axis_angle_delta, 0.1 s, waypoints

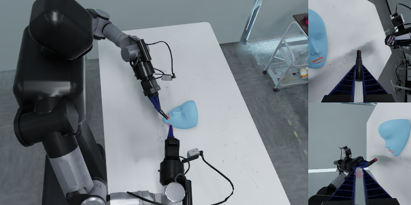R 380 -145 219, 26 96 -7, 2 -8 -100, 17. L 355 -15 166, 30 -79 -54, -37 -61 70, 16. Camera 230 -629 1144, 9 55 -83, 99 -16 0

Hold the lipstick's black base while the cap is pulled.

right position: -0.1 0.5 0.0; rotation: -0.68 -0.69 0.25 0.9; gripper: 0.0
left position: -0.1 -0.5 1.6; rotation: -0.63 -0.39 -0.67 12.6; gripper: 0.0
